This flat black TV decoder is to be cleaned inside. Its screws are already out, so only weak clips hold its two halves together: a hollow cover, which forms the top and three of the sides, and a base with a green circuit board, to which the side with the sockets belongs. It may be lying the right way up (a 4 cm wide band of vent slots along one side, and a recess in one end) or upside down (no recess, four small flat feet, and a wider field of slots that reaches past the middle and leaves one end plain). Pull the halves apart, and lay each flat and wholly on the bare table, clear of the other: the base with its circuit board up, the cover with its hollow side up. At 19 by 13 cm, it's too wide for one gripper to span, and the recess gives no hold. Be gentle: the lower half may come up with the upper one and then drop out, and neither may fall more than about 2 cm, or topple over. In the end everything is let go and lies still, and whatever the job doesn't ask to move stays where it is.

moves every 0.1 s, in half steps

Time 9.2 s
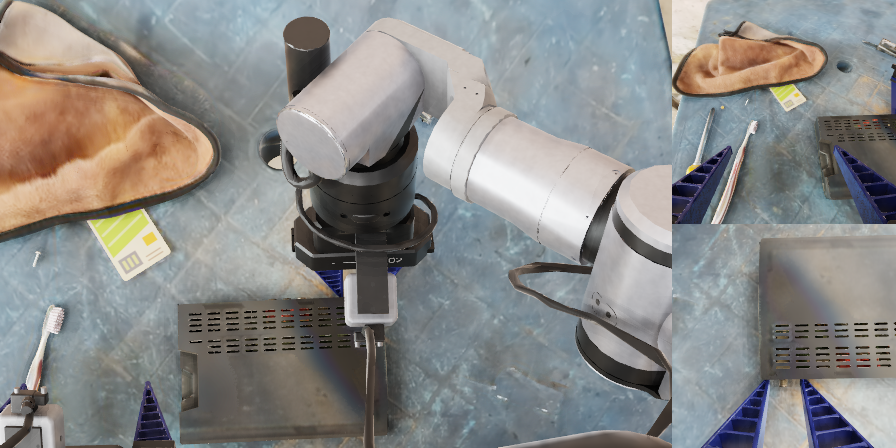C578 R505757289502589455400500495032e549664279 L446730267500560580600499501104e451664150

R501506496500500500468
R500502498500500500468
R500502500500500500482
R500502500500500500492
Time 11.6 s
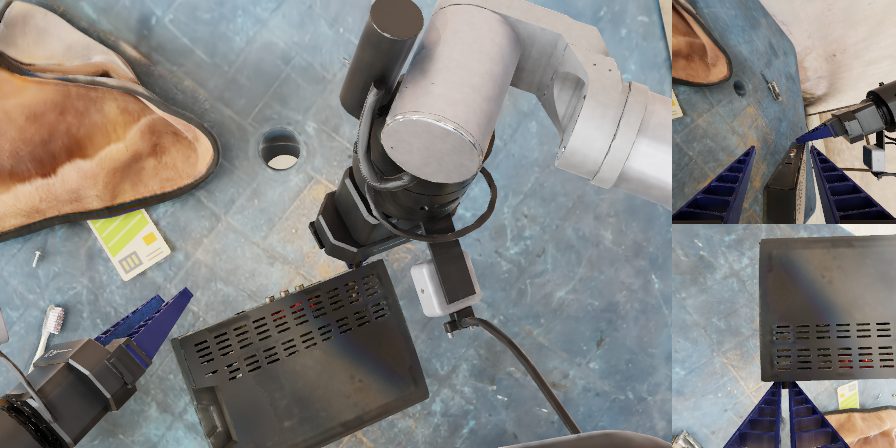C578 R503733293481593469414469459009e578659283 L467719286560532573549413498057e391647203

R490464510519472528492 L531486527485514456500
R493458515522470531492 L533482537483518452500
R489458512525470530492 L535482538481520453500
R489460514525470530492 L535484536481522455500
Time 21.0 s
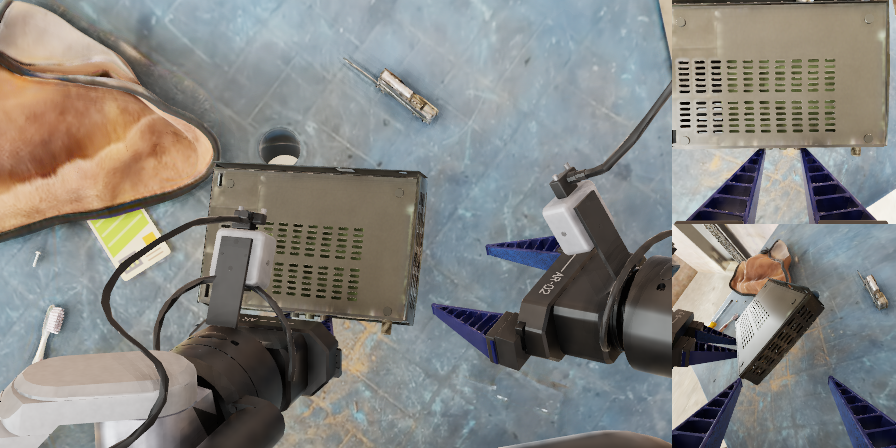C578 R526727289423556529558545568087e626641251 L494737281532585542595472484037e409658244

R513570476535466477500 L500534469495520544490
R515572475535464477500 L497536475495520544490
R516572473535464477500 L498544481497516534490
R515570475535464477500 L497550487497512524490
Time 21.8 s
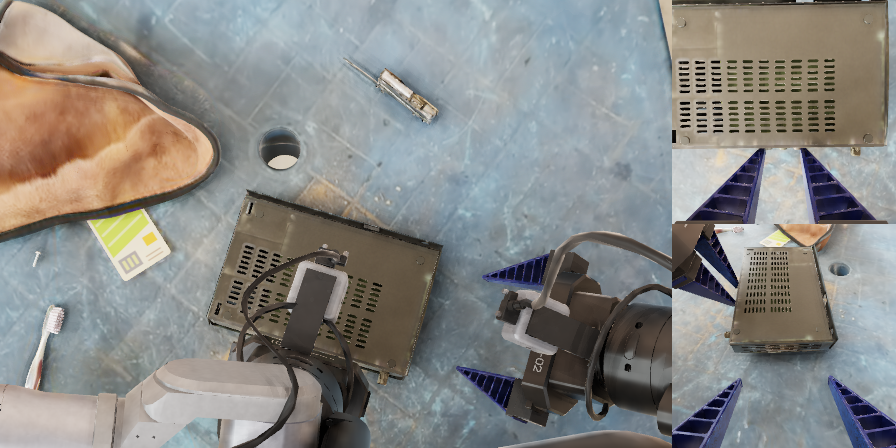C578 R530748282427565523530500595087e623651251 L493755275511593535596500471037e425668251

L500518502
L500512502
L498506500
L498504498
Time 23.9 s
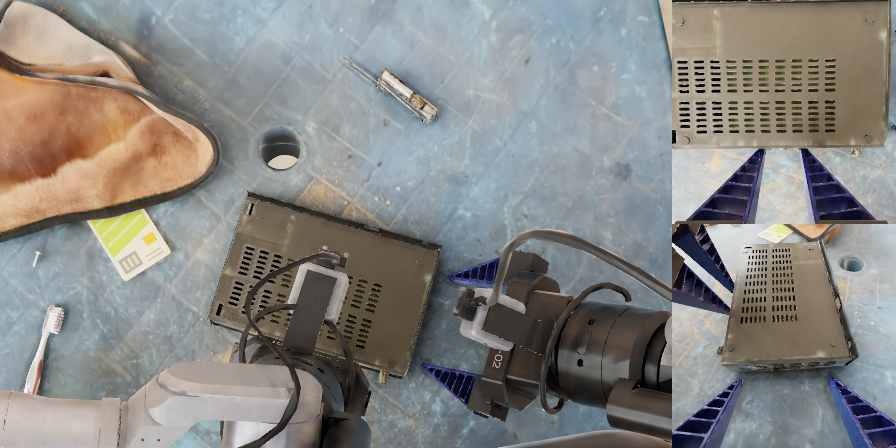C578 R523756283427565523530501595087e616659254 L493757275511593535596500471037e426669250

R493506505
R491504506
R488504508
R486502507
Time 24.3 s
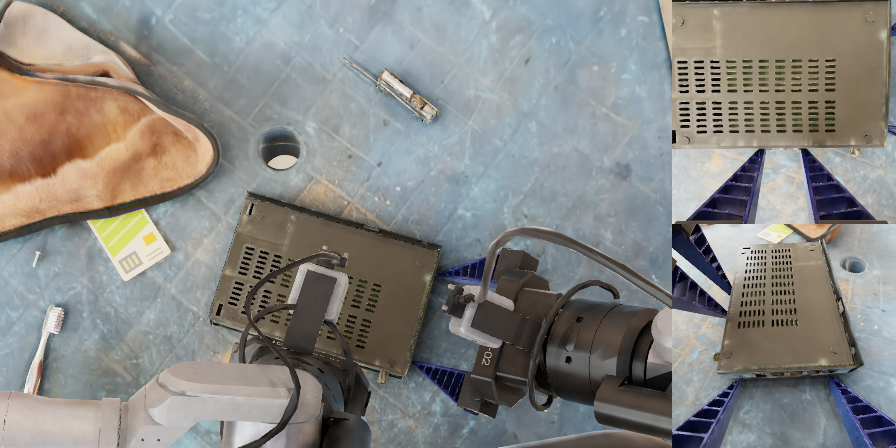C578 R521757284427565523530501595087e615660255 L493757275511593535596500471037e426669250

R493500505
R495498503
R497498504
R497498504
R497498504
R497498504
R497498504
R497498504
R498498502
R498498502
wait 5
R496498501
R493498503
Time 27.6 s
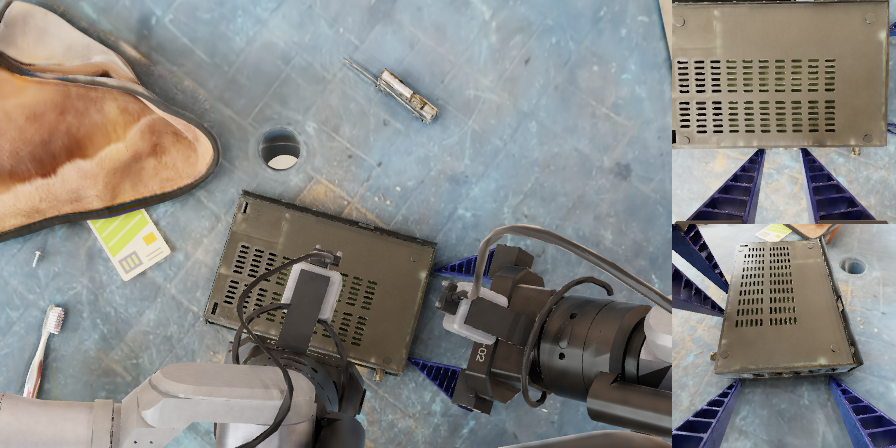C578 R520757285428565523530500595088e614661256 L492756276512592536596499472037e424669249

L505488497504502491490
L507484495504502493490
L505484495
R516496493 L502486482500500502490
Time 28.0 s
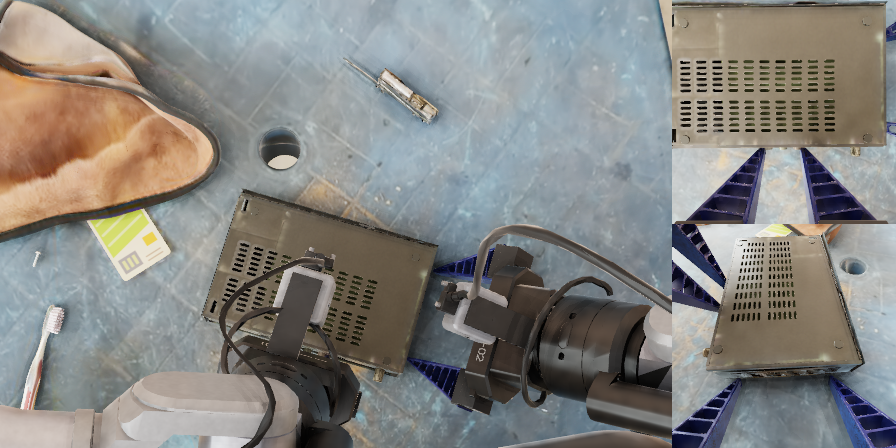C578 R520757284427565523530500595088e614660256 L492754275514591538596497471037e422668248

R533492488 L498488471497500504490
R548492487 L495494466497500505490
R551496482 L483500474498498508490
R533500486 L488500487
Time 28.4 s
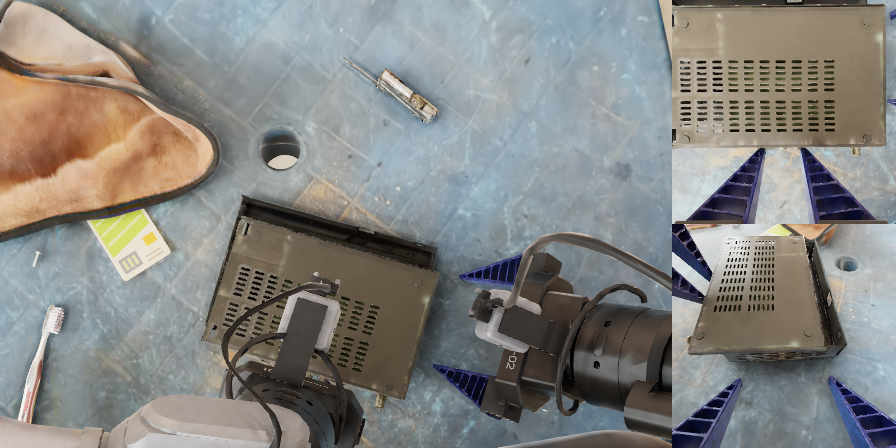C578 R526755283427564523530500595088e618658252 L493752269513592536596498471037e422669248

R518504493 L490500498
R507504495 L491500504
R509504496 L491502504
R509504496 L491502504
R509504496 L491502504
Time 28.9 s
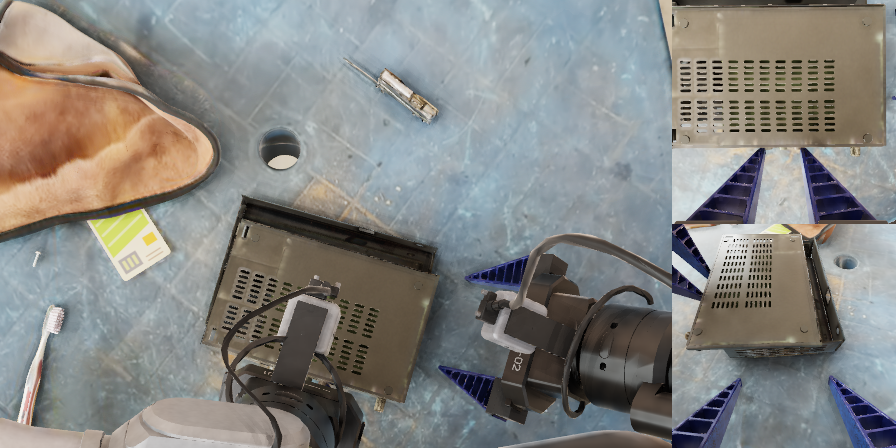C578 R527755283427564523530500595088e619657251 L492752269513592536596499471037e422669247

R507504495 L493502503
R505504497 L495500503
R503502496 L496500501
hold
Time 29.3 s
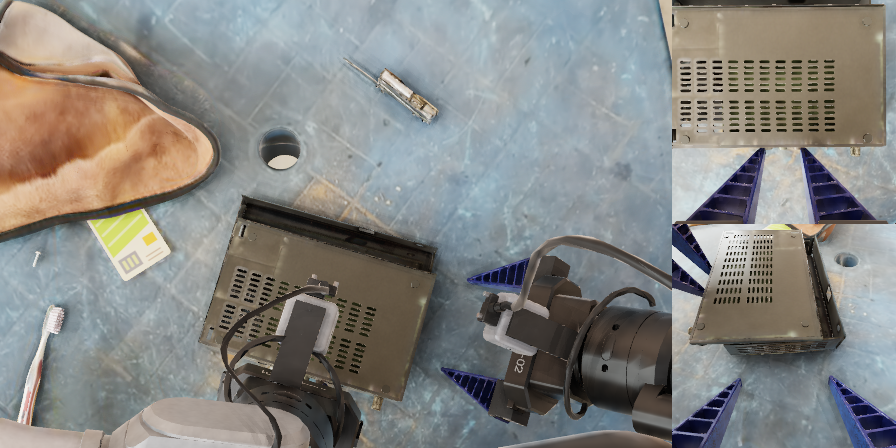C578 R528755282427565523530500595088e619657251 L492752269512592537596499471037e422669247

hold
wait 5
R506486499 L500486500
R513472497 L500472500
R510452500496504507460 L505450505498500498490
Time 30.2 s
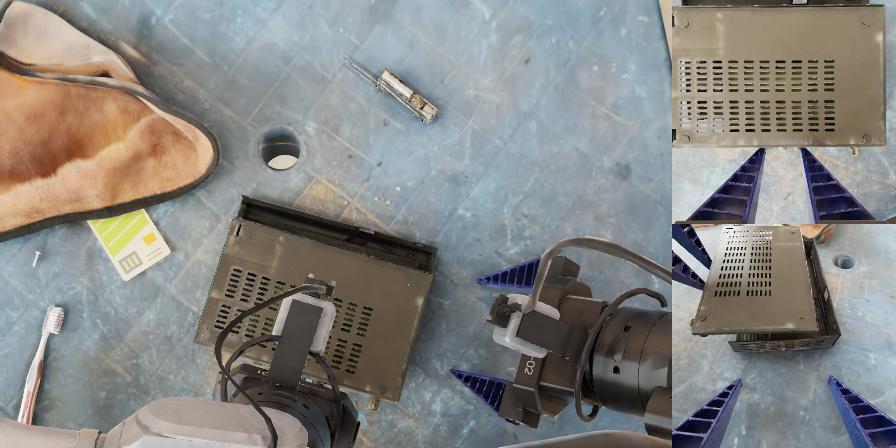C578 R530751281427564523531501595081e621654250 L491749269511593536596500471037e421667248

R504438503493508513460 L504436509499498494490
R485440513488520526460 L506430528497486477490
R465446519484528538473 L508432538493476464490
R462452525479530543485 L506432550490472457490e432462462
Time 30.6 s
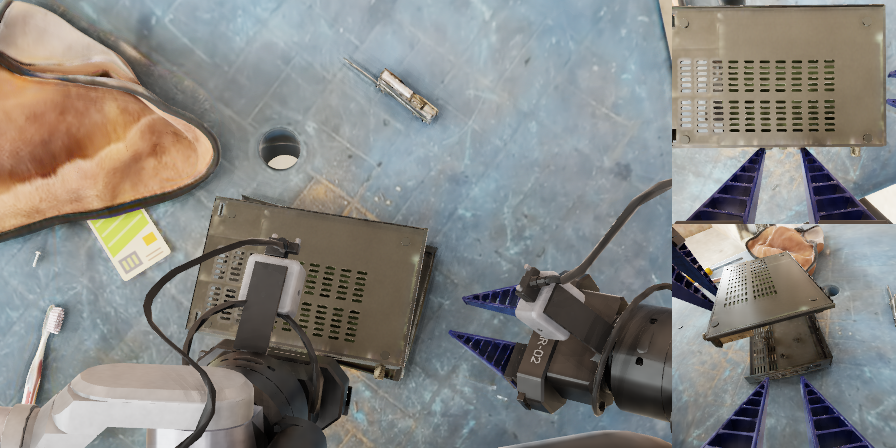C578 R525739283418551528542518589031e624654242 L492736274524591534597481483037e412660247

R465454532477528544500 L509434547485472454490e436462456
R465456532477526544500 L505434554483470454490
R465456530476524546500 L504432558483470454490
R463454529474522546500 L500440557480472457490
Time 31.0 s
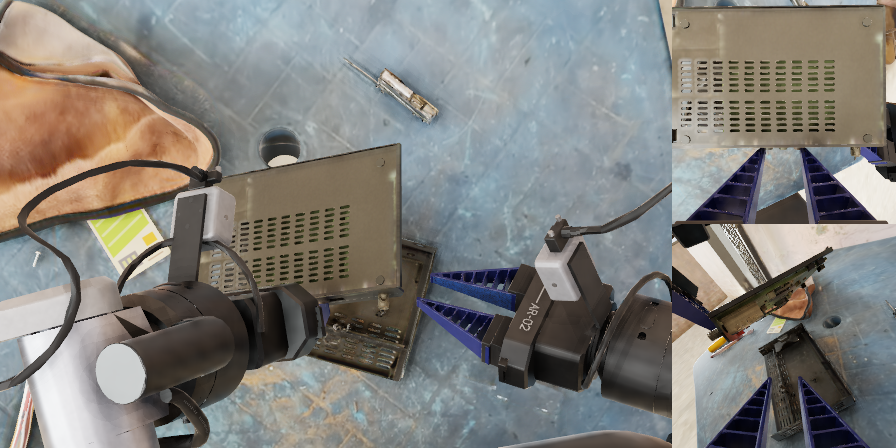C578 R517730288411528536545548575028e620663234 L493723283547584529586449507037e402651240

R465456530474518546500 L501446555476472458490
R464454527476514548500 L502450560474474458490
R466456528474512548500 L502454562474474458490
R463454529474510548500 L500458561471474461490
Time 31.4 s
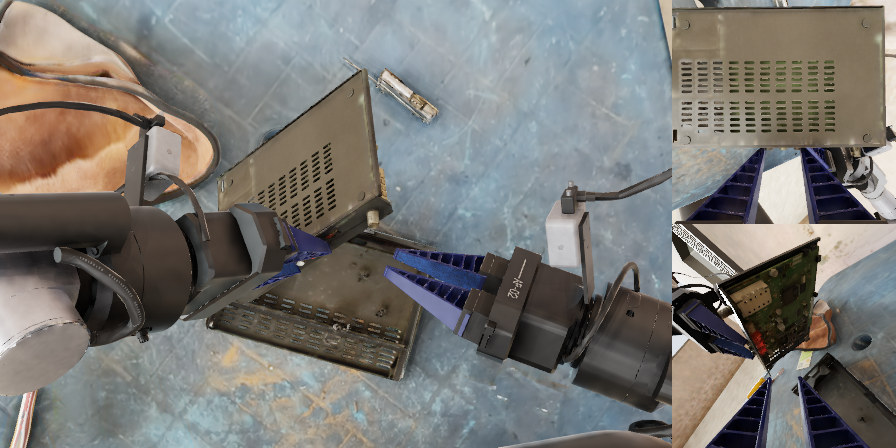C578 R509720293409504541530575559028e614672232 L494713293566572522564431534037e399648238

R463454529476508548500 L498460559467476461490
R471466523480504539500 L502462558465480460490e523540507
R478476516486502528500 L500466557463482462490
R490488510493500513500 L500470557461482463490
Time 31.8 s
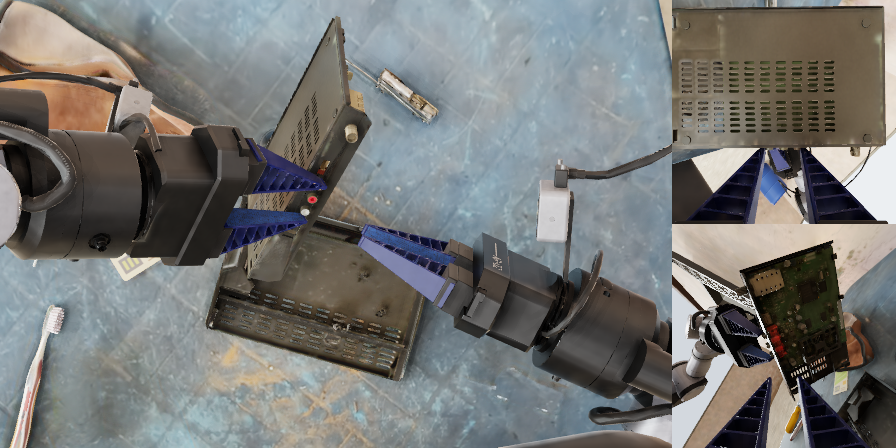C578 R504713297411487544512586549028e607677234 L495707302580558515541429557037e402653240

R495498503 L500476559459484463490
L502482558458488465490
L502484558458488465490
L500486549465492472490
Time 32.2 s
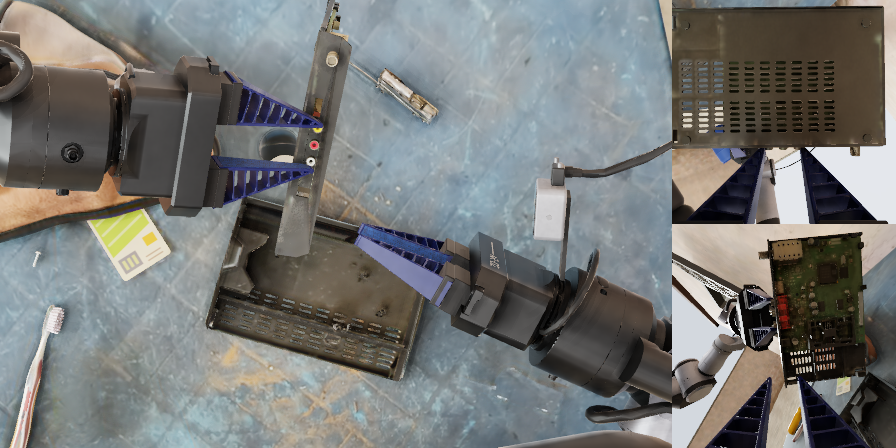C578 R504713297411486544510587548028e606678234 L496703312592538506518445581037e414660249

L498490538473494480490
L501490525488496489490
L502494511
L504494503
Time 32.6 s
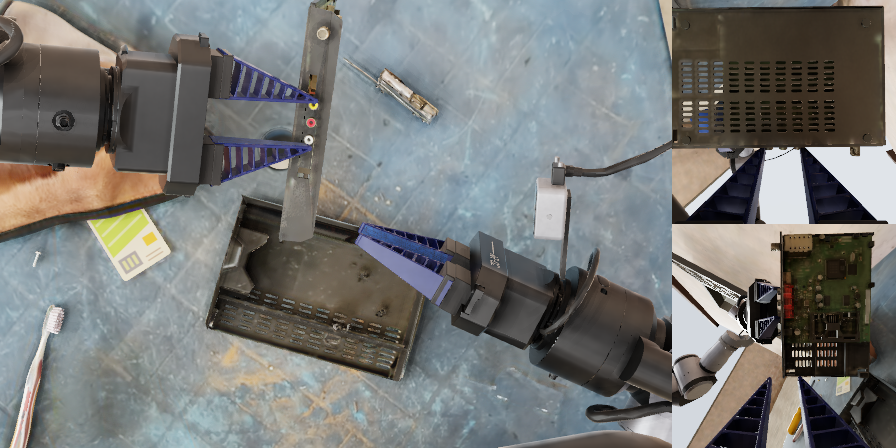C578 R504713297411486544510587548028e606678234 L495703316594533505513451586037e420661254

L504494503
L504494503
L504492503
L504494503
L502496500
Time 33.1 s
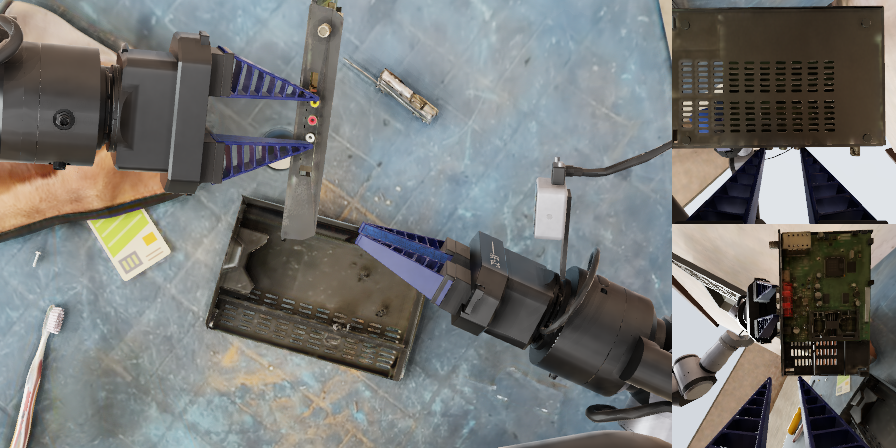C578 R504713297411486544510587548028e606678234 L496702316594533505512451586037e421661254

hold
hold
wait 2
R482494509
R468492516
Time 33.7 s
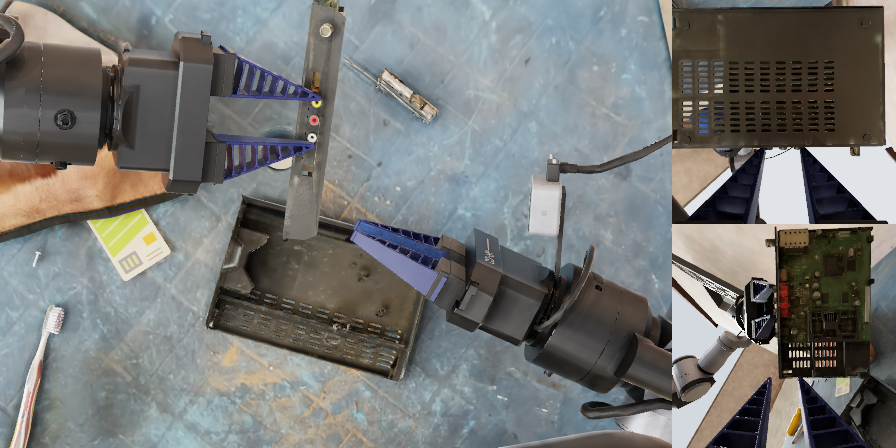C578 R503713298411487544511587548028e606678235 L496702316595532505512451586037e421661254

R473490511
R478492508
R478494508
R478492510
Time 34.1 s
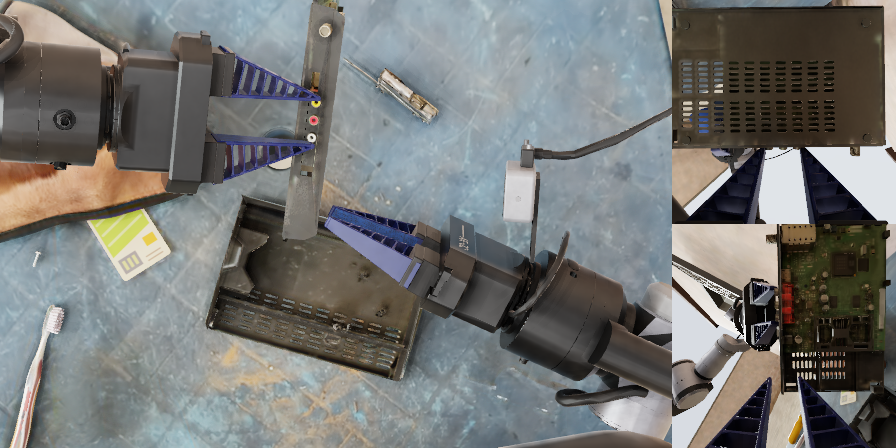C578 R497711300411486544510587548028e603680237 L496702316595532505512451586037e420661254

R482496507
R487498505
R491500502
R491500502
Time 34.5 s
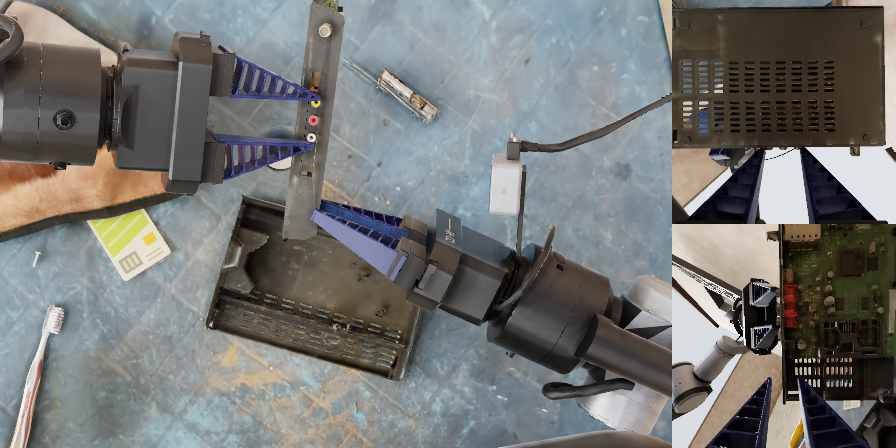C578 R495711301411486544510587548028e601681238 L496702316595532505512451586037e420661254

R489500504
R489498506
R491500504
R496500501500502500472
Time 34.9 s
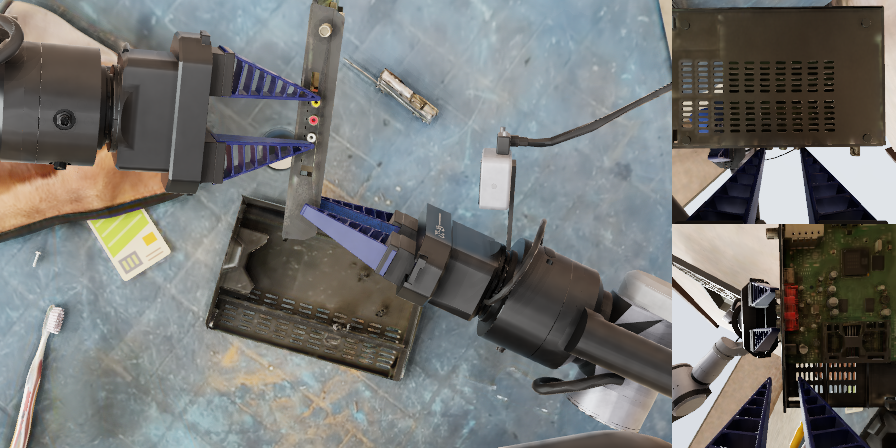C578 R493711302411486544510587548022e600681239 L496702316595532505512451586037e420661254

R498502500500502500472
R500500500500500500486
hold
hold
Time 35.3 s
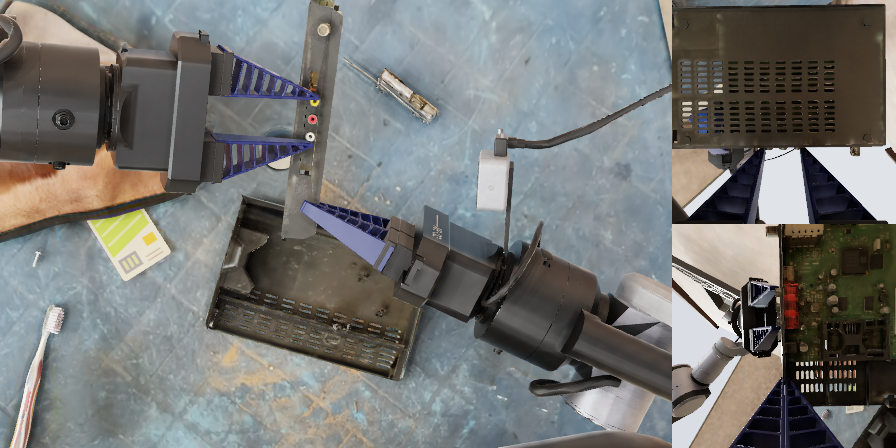C578 R492711302412486545510587547003e600681239 L496702316594532505512451586037e420661254

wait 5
L500500500500500500521
L500500500500500500521
L500502500500500500518
hold
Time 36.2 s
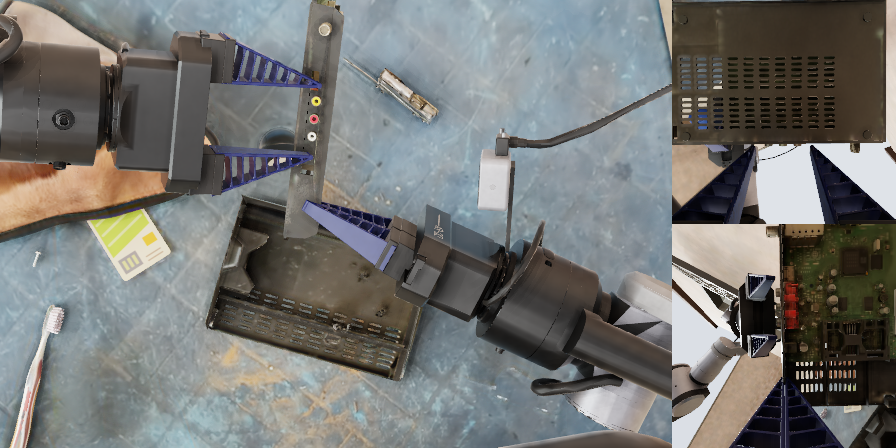C578 R493711302411487545511587548003e600681239 L496701316595532505512451586056e420661254

hold
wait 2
L484496501
L467490499
R512506502498504489498 L437480499
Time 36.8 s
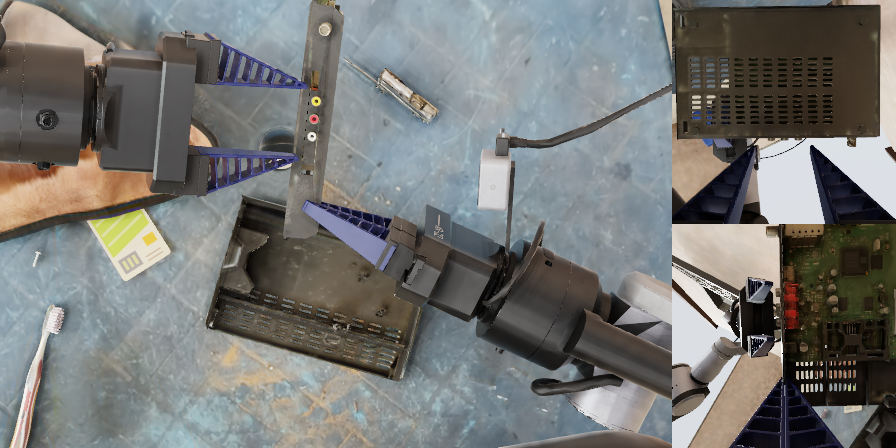C578 R493711302411488545512587547003e601680238 L491700316595532505513451586056e419660253

R522510504494508480498 L417472497
R540516506489512465498 L407476495
R550518506487514456498 L408482489
R554516505487512454498 L429492489
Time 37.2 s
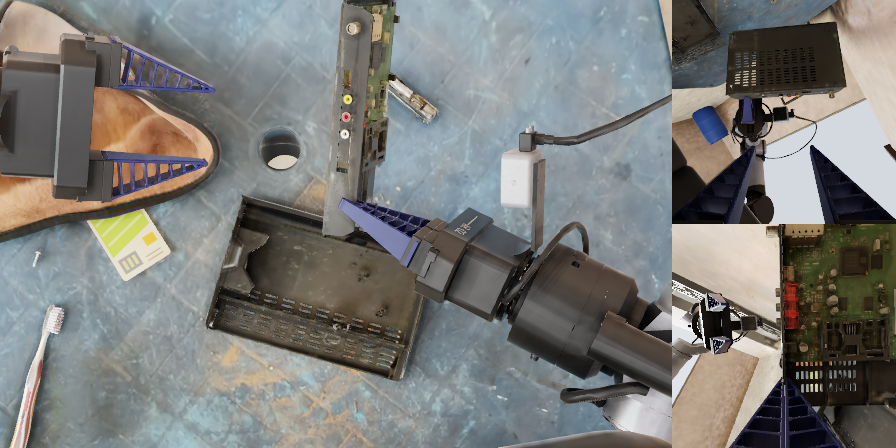C578 R500716304415512552535585539003e610675235 L476697314595532504513451586056e414656252

R552516507485512452498 L448496493
R552518507485512452498 L476498497
R552518507485510452498 L487498501
R551522509483510452498 L498496502
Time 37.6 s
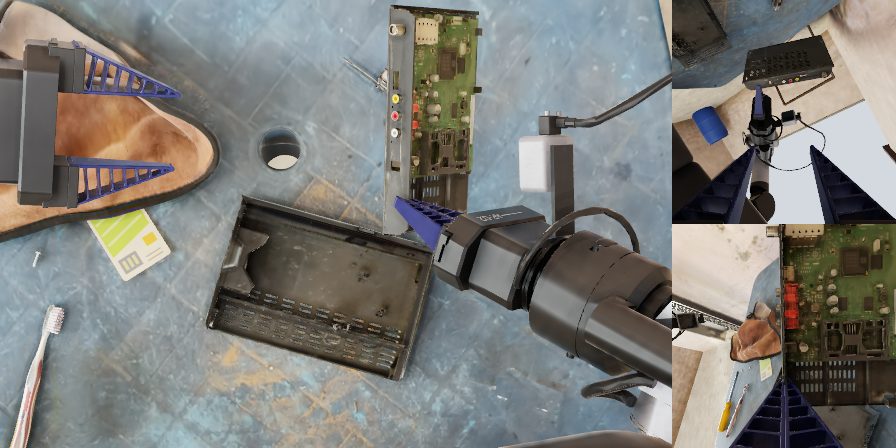C578 R513722306434550555570568522003e617666240 L469696313595532505512451586056e413655251

R552526507483508452498
R552534505483506452498
R553540509483506452498
R553546509481506451498
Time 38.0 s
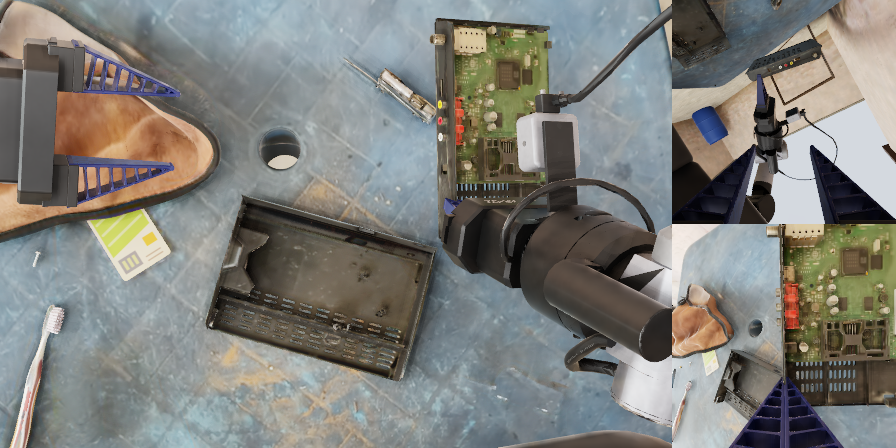C578 R524729307456574551589545512003e615662251 L469696313595532505512451586056e413655252

R553550509481506451498
R555554511480506451498
R555556511480506451498
R545560511483506462498
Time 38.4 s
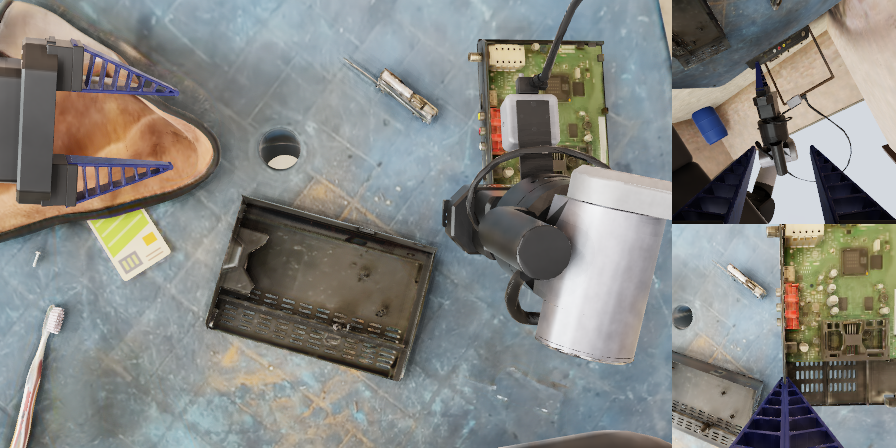C578 R535740308487591539599513503003e604665264 L469696313595532505512451586056e413655252

R535564507488504471498
R524562503493502484498
R512558502497502493498
R508544500
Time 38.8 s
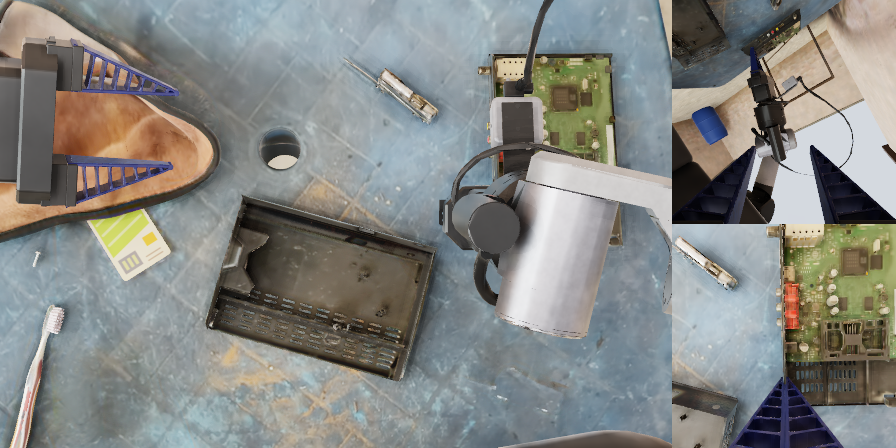C578 R538753309499594534600501501003e597668267 L469696313595532505512451586056e413655252

R507532495
R506520499
R505514497
R504508499
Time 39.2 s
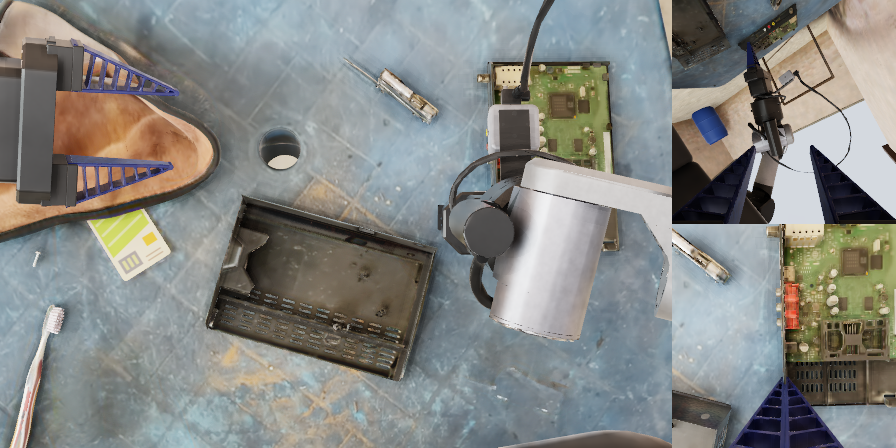C578 R538756309499594534600500501003e596669266 L469696313595532505512451586056e413655252

R504504499
R505504497
R505504497
R505504497
R504502499
R502502498
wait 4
R502502498500500500526
R502502498500500500526
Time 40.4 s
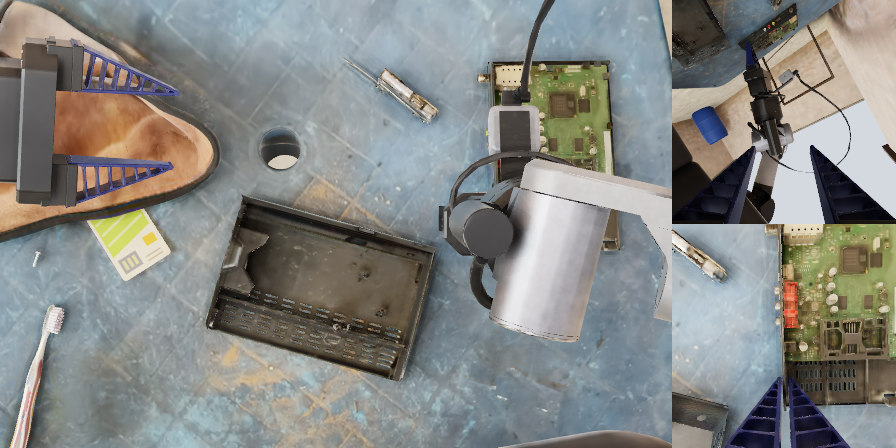C578 R539757309500594534600500501009e596670266 L469696313595532505512451586056e413655252

R500500500500500500518
R499498504
hold
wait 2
R500486500
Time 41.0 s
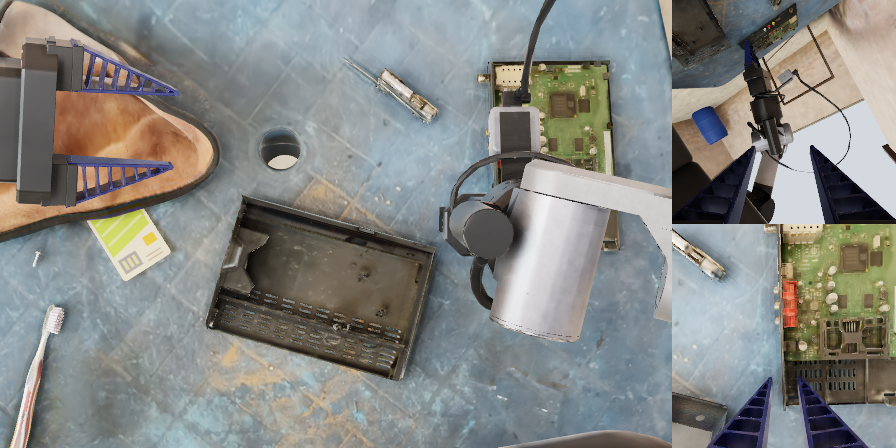C578 R539757309500594534600500501027e596669266 L469696313595532505512451586056e413655252

R498476498
R498456498
R499442496
R497428493
